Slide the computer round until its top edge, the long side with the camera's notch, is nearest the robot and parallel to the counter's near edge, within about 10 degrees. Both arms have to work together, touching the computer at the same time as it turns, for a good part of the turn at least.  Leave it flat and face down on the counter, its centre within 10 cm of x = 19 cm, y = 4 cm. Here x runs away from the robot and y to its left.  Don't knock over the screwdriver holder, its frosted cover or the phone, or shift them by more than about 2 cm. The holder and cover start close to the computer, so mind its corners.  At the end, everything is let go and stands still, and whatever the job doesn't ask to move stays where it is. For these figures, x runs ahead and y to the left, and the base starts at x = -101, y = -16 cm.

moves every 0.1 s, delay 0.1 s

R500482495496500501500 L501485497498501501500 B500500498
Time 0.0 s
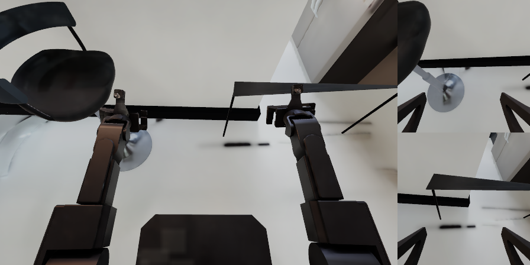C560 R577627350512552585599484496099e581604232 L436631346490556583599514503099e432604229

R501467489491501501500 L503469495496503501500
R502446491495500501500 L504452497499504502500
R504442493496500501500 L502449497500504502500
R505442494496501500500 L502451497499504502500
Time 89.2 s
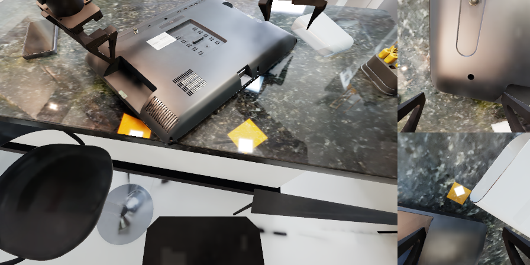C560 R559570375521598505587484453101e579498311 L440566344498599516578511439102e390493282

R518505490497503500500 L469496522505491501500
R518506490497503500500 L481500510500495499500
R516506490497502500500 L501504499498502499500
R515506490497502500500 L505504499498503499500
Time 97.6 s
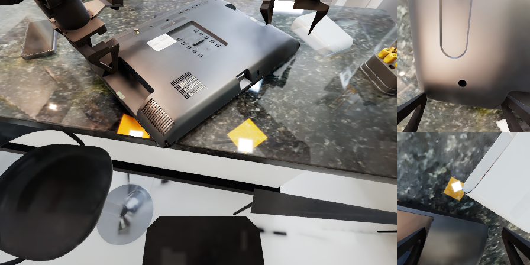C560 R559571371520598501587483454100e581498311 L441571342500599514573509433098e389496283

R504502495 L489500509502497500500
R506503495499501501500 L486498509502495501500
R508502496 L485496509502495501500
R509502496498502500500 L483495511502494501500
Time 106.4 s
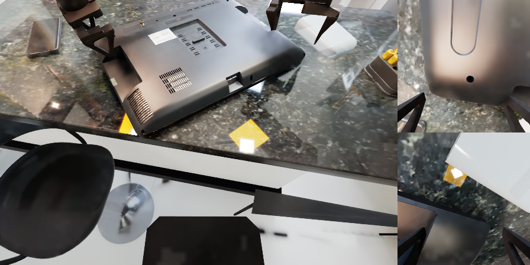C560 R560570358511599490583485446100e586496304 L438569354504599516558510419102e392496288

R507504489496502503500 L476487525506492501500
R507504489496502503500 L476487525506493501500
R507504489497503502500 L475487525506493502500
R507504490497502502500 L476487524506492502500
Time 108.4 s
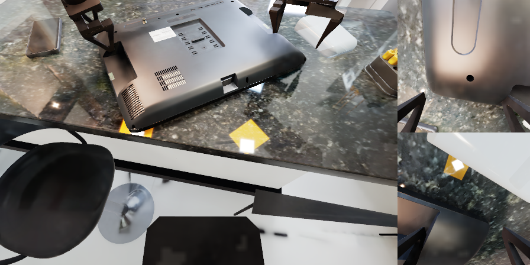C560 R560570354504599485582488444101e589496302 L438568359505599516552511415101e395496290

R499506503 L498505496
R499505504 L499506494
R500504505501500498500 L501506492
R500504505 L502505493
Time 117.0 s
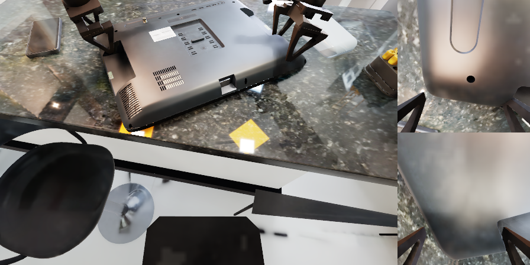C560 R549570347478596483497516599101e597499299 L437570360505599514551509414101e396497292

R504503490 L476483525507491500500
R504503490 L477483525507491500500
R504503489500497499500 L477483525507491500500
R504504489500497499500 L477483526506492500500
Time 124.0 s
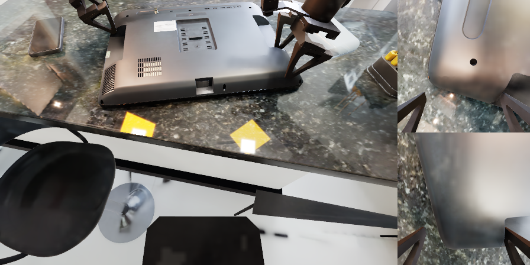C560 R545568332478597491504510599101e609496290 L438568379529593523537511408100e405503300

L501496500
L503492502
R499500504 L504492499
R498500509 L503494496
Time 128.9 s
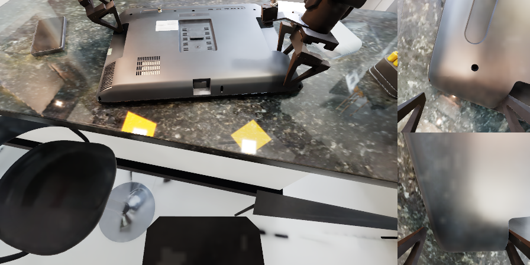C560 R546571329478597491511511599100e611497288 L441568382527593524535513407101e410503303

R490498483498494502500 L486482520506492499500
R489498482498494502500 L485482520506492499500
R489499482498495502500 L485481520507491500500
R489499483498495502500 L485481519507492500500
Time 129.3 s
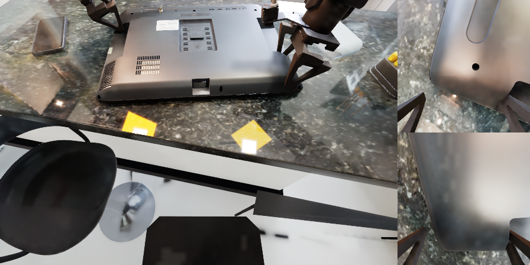C560 R546571328478597491510511599101e611497288 L442568383527593524536514408102e411503303

R489499482498495502500 L487481519506493500500
R489499482498496502500 L487481520506493500500
R489499481498496502500 L486481521507492500500
R489499480497495502500 L487481521507493501500
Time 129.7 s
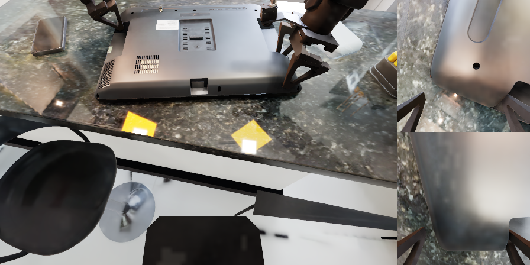C560 R545571328478597492511511599101e612497288 L441568384526593525536515408102e412502304

R489500480497495502500 L488481520507493501500
R488500480497496502500 L488481521507493501500
R487500478497496502500 L488481521507493501500
R487500478497496502500 L488480522507492501500
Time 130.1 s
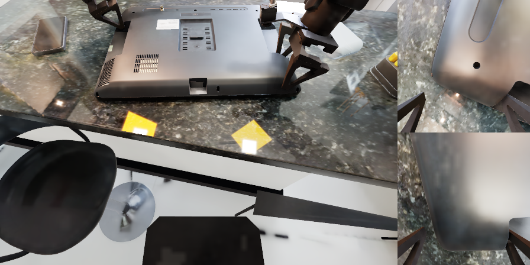C560 R544571327478597493513510599101e612496287 L442567385525593527535517408102e413502304

R486500477497495502500 L486481522507492501500
R486500477497495502500 L486480521507493501500 B500500494
R485500477496495502500 L485480521507492501500 B500500492
R484500477496494502500 L484480521507492501500 B500500489
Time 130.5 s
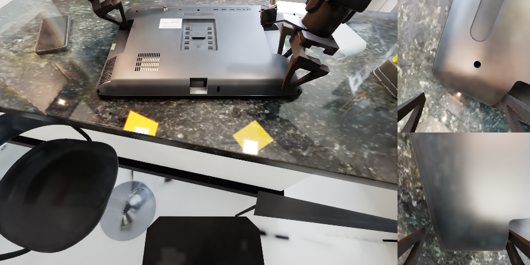C560 R545570326478597494516510598101e613496286 L444567387524593528535519408102e415502305

R483501476497494503500 L484480521507492502500 B500500486
R483501476497494503500e500505502 L483480521507492502500 B500500491
R485501475496494501500 L486481521507493501500 B500500493
R500500500500500500500 L500500500500500500500 B500500500
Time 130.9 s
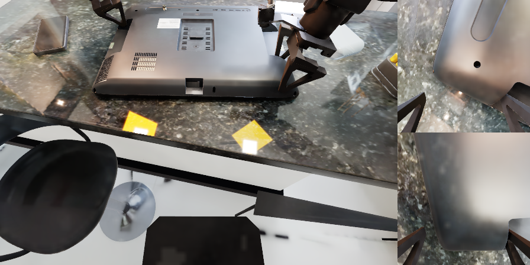C560 R542570325476597494517510598101e613496286 L443567388522593528534520408100e416502305

R500500500 L500500500500500500500 B500500500
R502500503 L499501497
R502500503 L498500498
R502501503 L498500498e496499498
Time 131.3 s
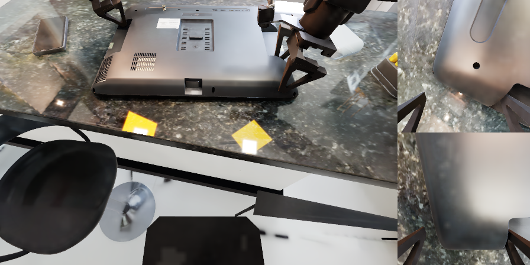C560 R542570324476597494516510598100e613497286 L443567387522593529534520408100e415502305

R501501502
R501501502
R501501502 L499499501
R501501502
R501501506 L499499495
R501501510 L499499489
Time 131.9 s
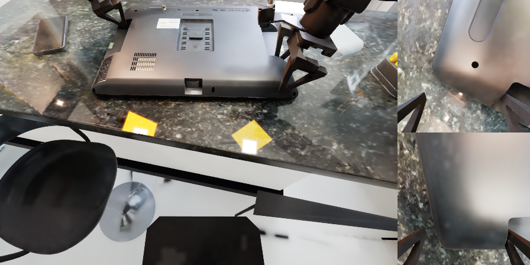C560 R543570324476597493515511598100e613497286 L443567387522593530535521408100e414501304

R500503510500503499500 L499507489499501501500
R499504509500504499500 L500513496498501502500
R497503501 L501512503
R496502498 L502508507
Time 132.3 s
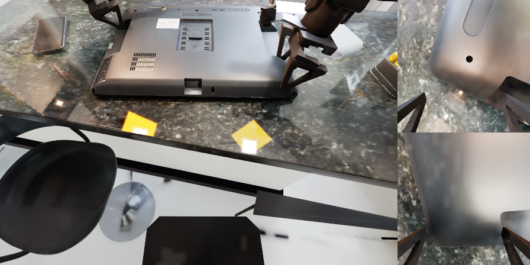C560 R544571326477597493518511598099e613497287 L442567385521593530535521409100e411501303

R496500495 L500508509
R496499493 L497507510
R495500491 L497505509500498500500
R497501491499498500500 L498503507
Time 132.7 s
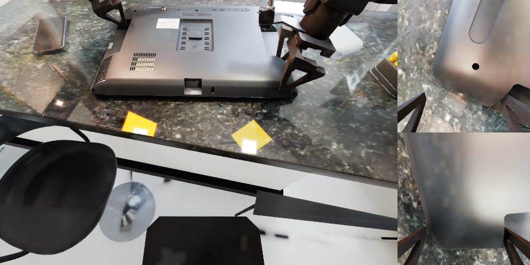C560 R544571326477597493519511598099e613498287 L443567387522593529533521408100e415501305

R498502491 L498501508502497500500
R497501491499498500500 L498499509502496500500
R496500488499497501500 L499494512503496500500
R494498486499496501500 L499489514505496499500
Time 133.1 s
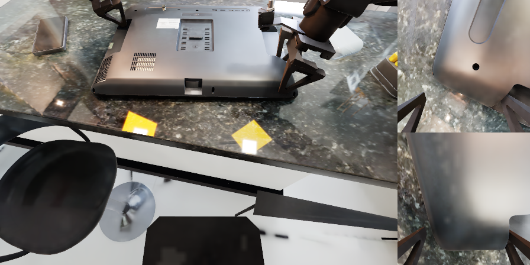C560 R543571325477597493519511598099e613498286 L443567388522593528533520408100e417501306

R494498485498495501500 L498488515505495499500
R492498483498494501500 L498485516505495498500
R492498483498495501500 L499485516505495498500
R491498482498495501500 L498484517506495498500
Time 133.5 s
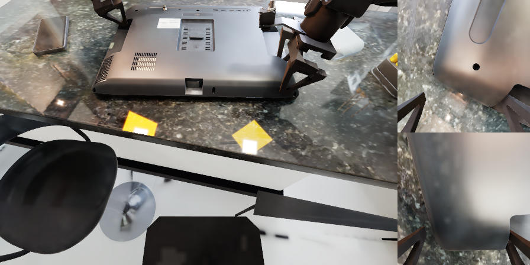C560 R544571324477597493519511597100e614498286 L444567388522593528532520408101e417501306

R491499481498495501500 L498484518506495498500
R490499480498495501500 L499484518506495497500
R489499480498495501500 L499484518506495497500
R488498480498495502500 L498484518506496497500
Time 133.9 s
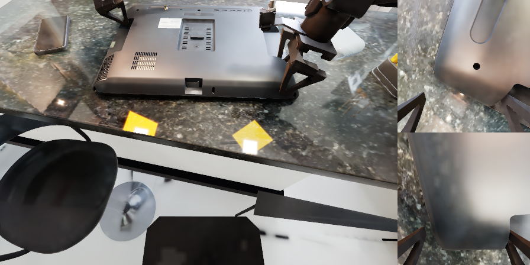C560 R544571324477597494521511597100e614497286 L445567389522593529532521408101e418501306

R488498479498495502500 L499485519506496497500
R488498478498495501500 L499485519507495496500
R488499478497495501500 L500485519507496496500
R488499478497495501500 L500485518506496496500
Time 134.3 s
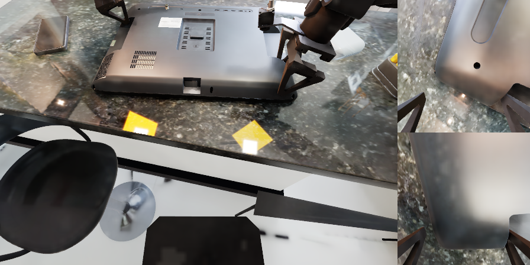C560 R543571323477597495522510597101e614497285 L445566390524592530531522408101e420501307

R488500478497495501500 L500485518506496497500
R487500476497495502500e501504500 L501485519506495497500
R487500476497495502500e501504500 L501485518506496497500
R487501475497495502500 L502486518506496496500
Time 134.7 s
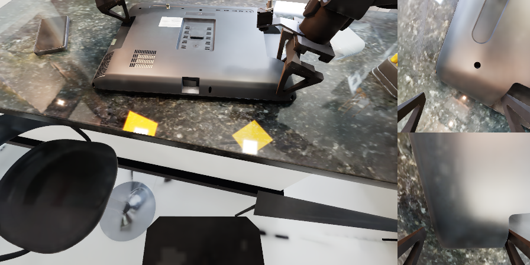C560 R542571322477597496525510596101e615497285 L446566392526591531531522408101e421502308

R486501476497494501500 L500486517506496496500
R485502475496494502500 L499486518506496496500 B500500495
R485501475497494502500 L501486518506496497500
R486502474496494501500 L502486518506495497500
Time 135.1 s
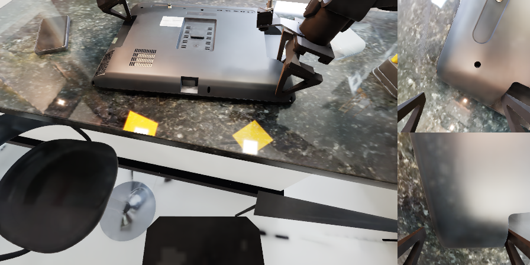C560 R541570322477597497527510596101e615497285 L447565393529590532530523407101e423502309

R486502473496494501500 L503486518506496496500
R486502473496494501500 L503487518506497496500
R486502473496494501500 L504487518506496497500
R486502472496494502500 L503487517506496497500e507501502
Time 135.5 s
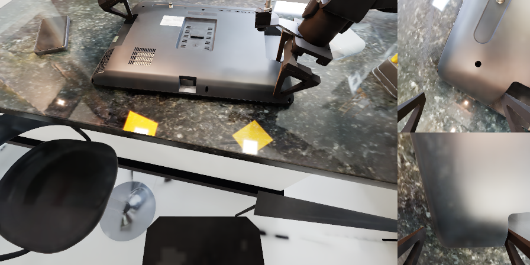C560 R541570321477597498529509595101e615497285 L447565394530590532529523407101e426503309

R500500500500500500500 L500500500500500500500 B500500500
R500500500500500500500 L500500500500500500500
hold
R498500498 L501500502
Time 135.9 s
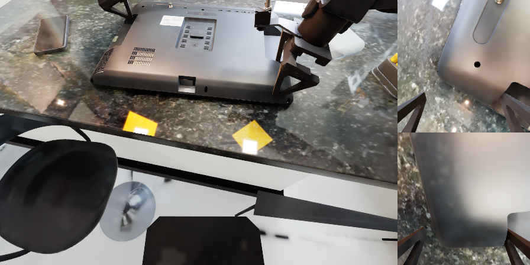C560 R540570321477597498530509595100e615497285 L447565394530590532528524407100e426503309

R498500498 L501500502
R498500498 L501500502
R499500504 L500499496
R500500509 L499499491
R501496510 L500496491
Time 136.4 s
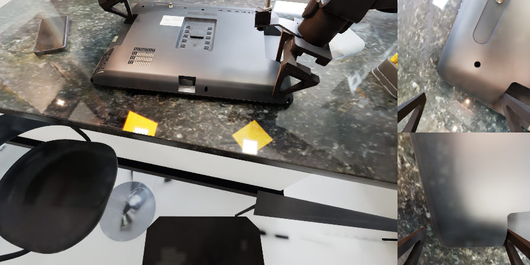C560 R541570321476597497529510595100e615497284 L447565394529590533529525408100e424503309

R500492509 L502492494
R497486507 L506485499
R497480507 L506482500
R497474508 L505477500
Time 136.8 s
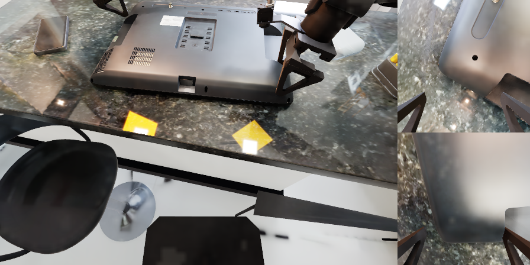C560 R541568321477597495529512595100e615496284 L446561392529590533530525408100e419501307

R496469508 L504473500
R496462509503501501500 L503468502
R497458509503501501500 L502465503
R497469509503500501500 L502478503
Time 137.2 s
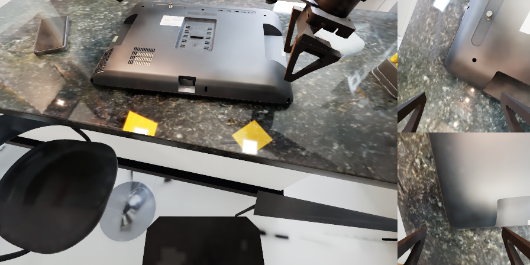C560 R541557320478597494529513595100e615491282 L446551391530590532528524407100e420496306

R497481509503501501500 L501491503
R497488507
R497489507e494486498 L501503500
R497490508503500501500e494486498 L501503501
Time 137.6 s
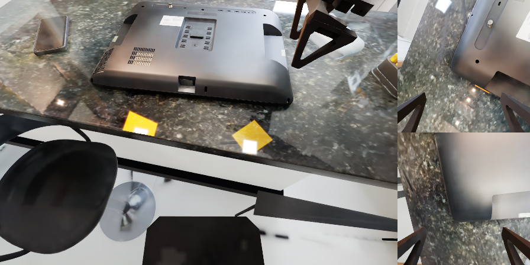C560 R541551321477597495529512595100e615488281 L447546392530589534529525408100e421494306

R499495508 L501503500
R497498506
R498499505 L502502500
R498499505 L501502500
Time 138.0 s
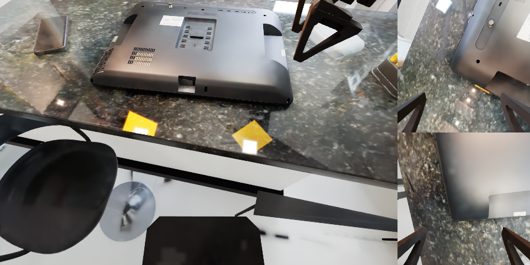C560 R541549322477597496529510595100e615485280 L446546392530589534529525408100e421494306

R498499504 L501502500
R499500503 L500502500
R500500502 L500502500
L500502500
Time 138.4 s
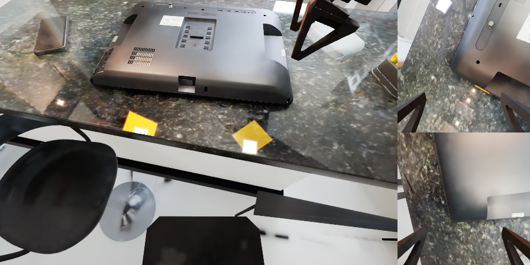C560 R541549322477597497529510595100e614485280 L447546392530589534529525408100e421494306

L500502500
L500502499
hold
hold
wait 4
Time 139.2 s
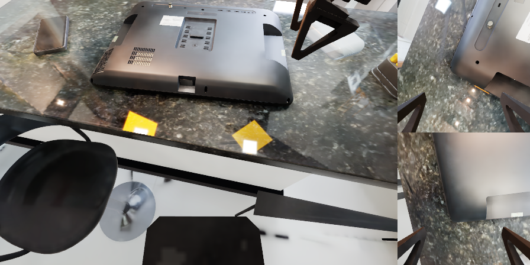C560 R541549323477597497529510595100e614485280 L447546392530589533529525407100e421494306

hold
hold
hold
hold
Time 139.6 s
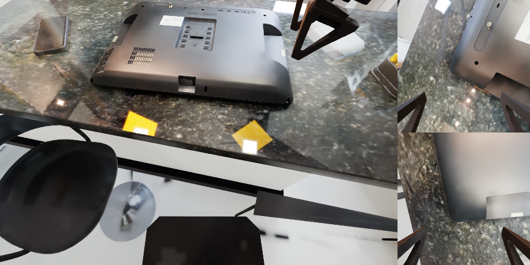C560 R541549323477597497529510595100e614485280 L447546392530589533528525407100e421494306

hold
hold
hold
hold
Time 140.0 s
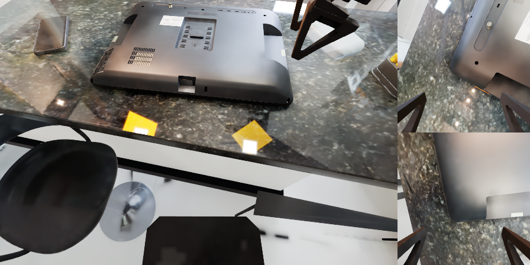C560 R541549323477597497529510595100e614485280 L447546392530589533528525407100e421494306

done
